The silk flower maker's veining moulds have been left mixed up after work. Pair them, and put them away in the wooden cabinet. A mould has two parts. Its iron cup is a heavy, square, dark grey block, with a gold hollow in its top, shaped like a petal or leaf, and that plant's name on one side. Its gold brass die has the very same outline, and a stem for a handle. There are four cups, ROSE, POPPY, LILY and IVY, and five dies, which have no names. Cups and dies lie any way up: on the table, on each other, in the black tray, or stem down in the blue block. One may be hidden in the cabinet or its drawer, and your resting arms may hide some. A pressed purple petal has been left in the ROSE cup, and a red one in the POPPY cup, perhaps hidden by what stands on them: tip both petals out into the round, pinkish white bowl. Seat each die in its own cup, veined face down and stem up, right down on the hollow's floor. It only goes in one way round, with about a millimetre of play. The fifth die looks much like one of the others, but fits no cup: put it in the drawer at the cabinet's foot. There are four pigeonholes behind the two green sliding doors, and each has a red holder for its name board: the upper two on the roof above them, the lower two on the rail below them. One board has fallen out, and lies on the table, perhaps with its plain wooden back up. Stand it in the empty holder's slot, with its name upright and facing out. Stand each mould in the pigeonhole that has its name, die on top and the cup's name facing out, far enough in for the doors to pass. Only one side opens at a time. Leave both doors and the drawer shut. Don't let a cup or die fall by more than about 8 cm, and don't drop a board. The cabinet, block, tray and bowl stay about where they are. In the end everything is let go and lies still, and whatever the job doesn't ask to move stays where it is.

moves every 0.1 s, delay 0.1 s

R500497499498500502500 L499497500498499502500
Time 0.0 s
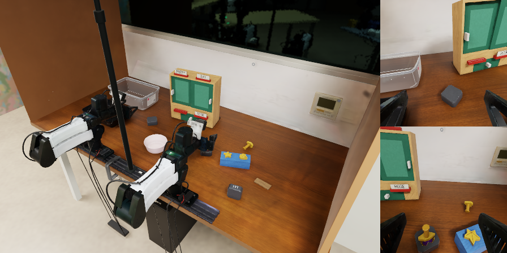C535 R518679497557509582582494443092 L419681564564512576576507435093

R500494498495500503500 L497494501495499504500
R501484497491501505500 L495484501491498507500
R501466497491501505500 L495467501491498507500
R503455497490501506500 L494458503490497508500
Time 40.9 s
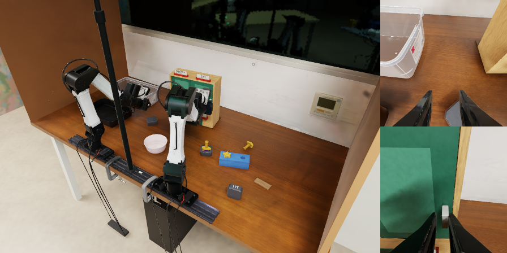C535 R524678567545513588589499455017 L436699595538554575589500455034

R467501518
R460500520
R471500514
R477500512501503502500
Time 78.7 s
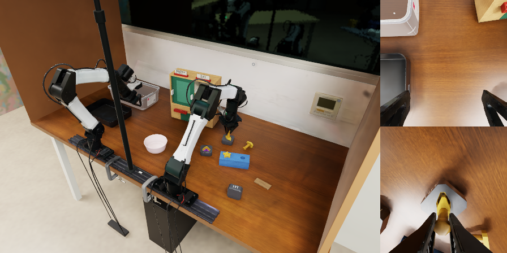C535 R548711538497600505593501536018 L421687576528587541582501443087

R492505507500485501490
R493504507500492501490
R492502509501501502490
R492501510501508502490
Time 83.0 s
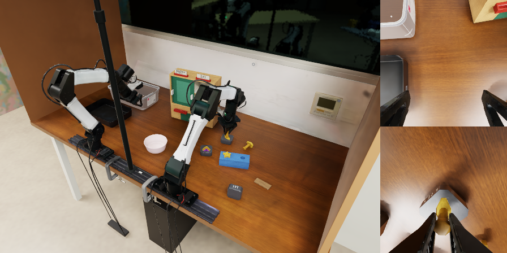C535 R546713540495600506591502540018 L424685573532585542579501438087

R500502499503501503490 L520506479503510496500
R500502499503501502490 L521509481502509497500
R500501499503501502490 L526510480503510496500
R500501499503501502490 L531511477503511496500
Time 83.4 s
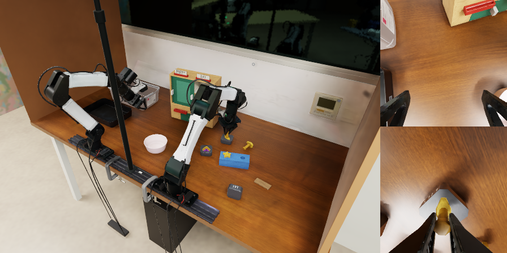C535 R546713540494599510592502540018 L433686567542581541570500429087

R500501499503501503490 L531513477502511496500
R500501499503501503490 L531515478502510497500
R500501500503501502490 L530518478502510498500
R500501500503501502490 L529520477501509498500
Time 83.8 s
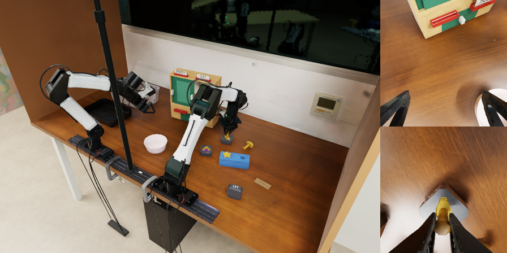C535 R547714540492599513592502540018 L446686559554576537558498419087

R500501500503500502490 L528520478501509498500
R500501500503501502490 L528521478501509498500
R500501500503501502490 L528522477502509498505
R500501500503501502490 L527522476502509499505
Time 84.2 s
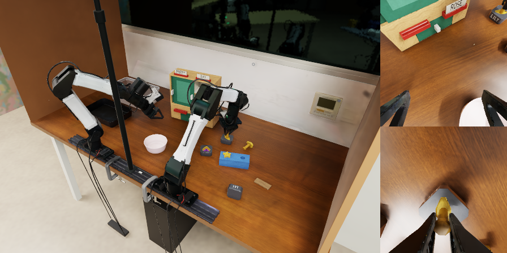C535 R547714540491598516592503539018 L459690552563571531547497412088

R500501500503500502490 L526523476501509499500
R500500500503500502490 L525523476501509499500
R500500500503500501490 L525523475501509499500
R500500500504500501490 L524524474501510499500
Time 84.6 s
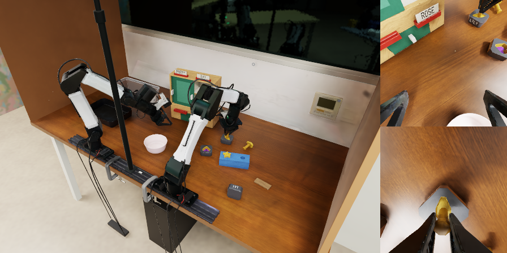C535 R547714539489598518592503539018 L471694543571566525535497406092

L513519483501506500500
L514519483502507500500
R500500501502500501490 L519518480502509498500
R500500501503500501490 L524523475502511498500
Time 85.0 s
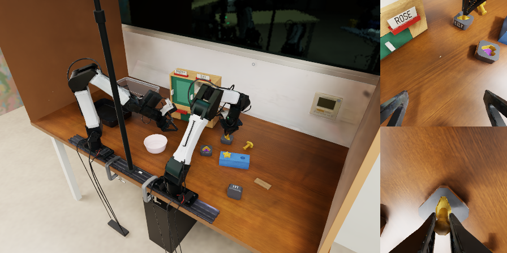C535 R547714539488597521592503539018 L479697536575563519527497404092

L525523474503512498500
L527520473503513497500
L530517472503513496500
L532515472502514494500
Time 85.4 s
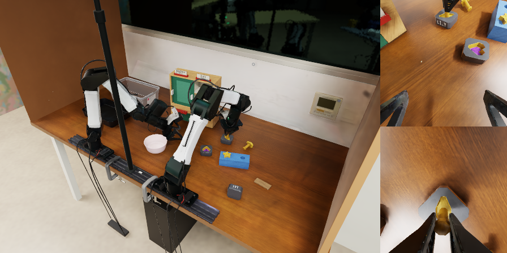C535 R547714539487597522592503539018 L488705528579560512517498401092

L532516472502515494500
L528517475502514495500
R499500500501500501519 L528517477502514496500
R499500500500500500519 L527516479502514495500
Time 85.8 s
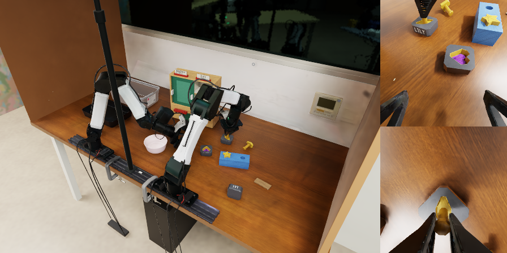C535 R547714539487597523592503539019 L498711521584554503505499400092

R500499501500500500515 L521511484501511496500
R503493507 L516510491501509497500
R503492508503500499500 L515508497501508497500
R503493508503500499500 L512505499501506497500
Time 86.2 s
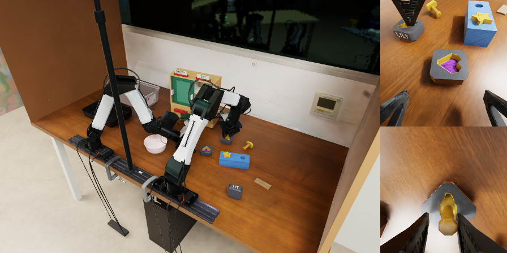C535 R546716537486597520592505539036 L505715517586551496496499400092

R504488507503500499500 L505504499501505499500
R504485505 L502500501501503499500
R503484503 L502499502
R502486502 L502500503
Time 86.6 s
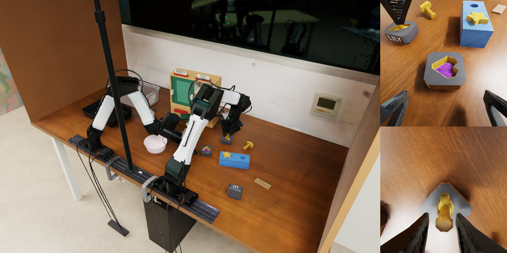C535 R547714538487597521592504539036 L507717516586551493492500400092

R503486502 L502500503
R504484502503500499500 L502500503
R504482502503500498500 L501501502
R505480502504500498500
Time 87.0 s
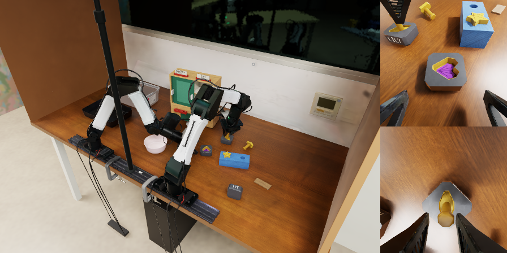C535 R547713537486597520592505538036 L507716516586550492491500400092

R504482502504500498500
R504482503504499498500
R504482504504499498500
R504482505504499497500
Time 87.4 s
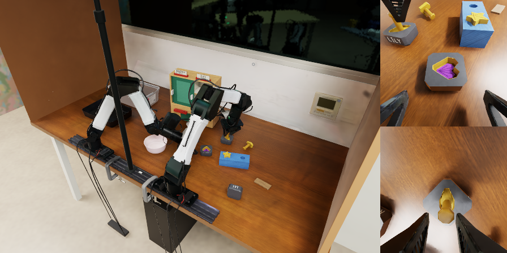C535 R547712536486597519592506538036 L507717516586550492491500400092

R503484505504499498500
R503485504504500498500
R503486504504500498500
R502488503503500498500
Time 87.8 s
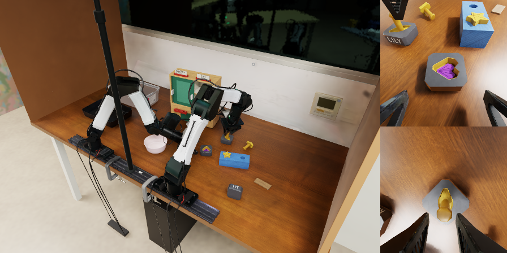C535 R547711537486597520592505538036 L507717516586550492491500400092

R500490502
R500494502
hold
hold
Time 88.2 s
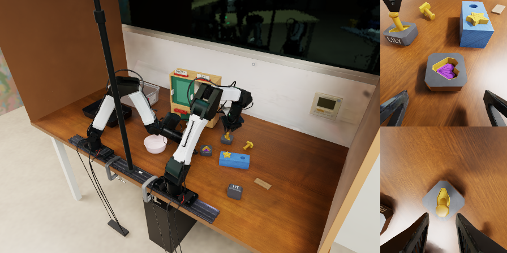C535 R548708537488597522592503538036 L507717516586550492491500400092

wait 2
L508503497
L516505495500501500500
L514506494
L511507495
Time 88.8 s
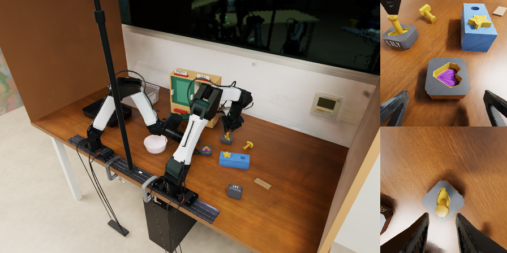C535 R548708537488597522592503538036 L511717517587549492491501400092

L509509495
L510509495
L506508495
L505507494
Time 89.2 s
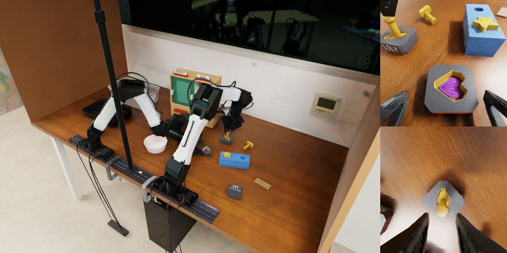C535 R548708537488597522592503538036 L515719517587548492491501400092

L504508493
L505509493
L505509493
L505508492
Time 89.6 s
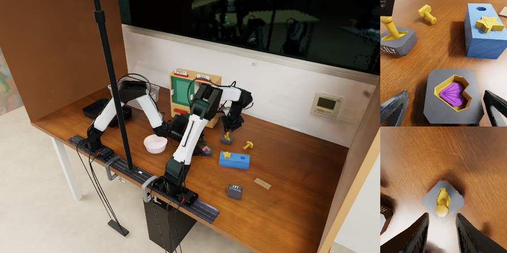C535 R548708537488597522592503538036 L518720517587548492491501400092

L502506492
L499505492
L498505493
L498505493
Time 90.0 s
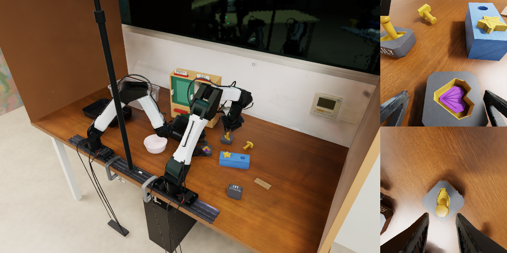C535 R548708537488597522592503538036 L519720517587548492491501400092

L498505493
L498505493
L499503494
L499502497
hold
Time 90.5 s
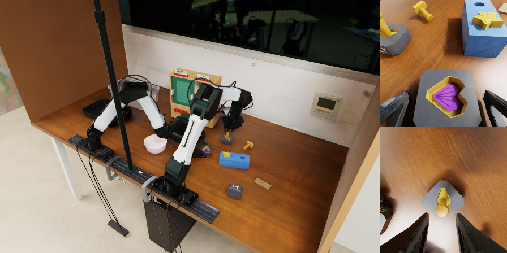C535 R548708537488597522592503538036 L518721515586550491489501401092

hold
hold
L500500500500500500460
L500500500500500500460
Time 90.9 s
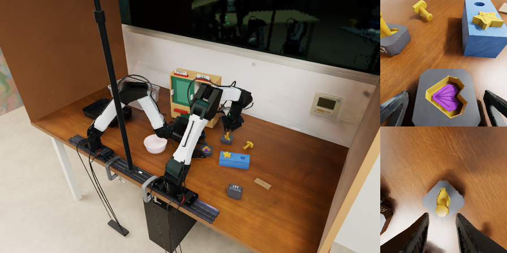C535 R548708537488597522592503538036 L518722515586550491490500401081

L501487500500500499460
L503474500500500498460
L495462503498498500460
L486451505495497500460
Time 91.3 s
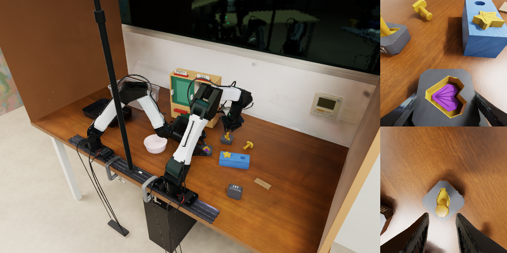C535 R548708537488597522592503538036 L518721515585552491490500401060

L473443508490493501490
L466435510485490500490
L468430510483487498490
L474427513483485496490
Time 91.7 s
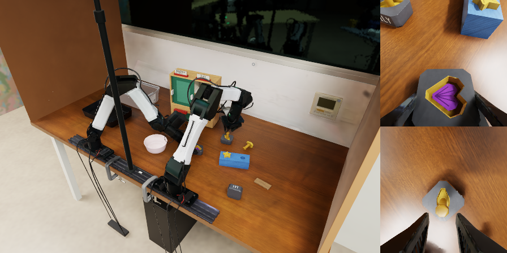C535 R548708537488597522592503538036 L502717515573568492500488401060

L487433511487488492490
L485439511486488493490
L477446510485486496490
L482454509488489495490
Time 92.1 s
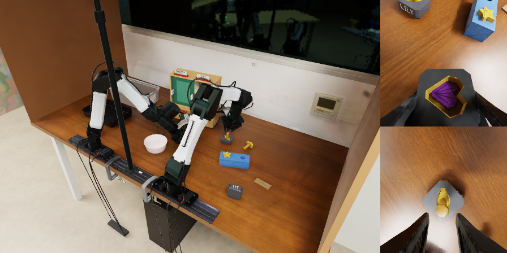C535 R548708537488597522592503538036 L495709518570571493513478403060

L483452508487488494490
L479452508486487496490
L470454508484484499490
L472455507483483498490
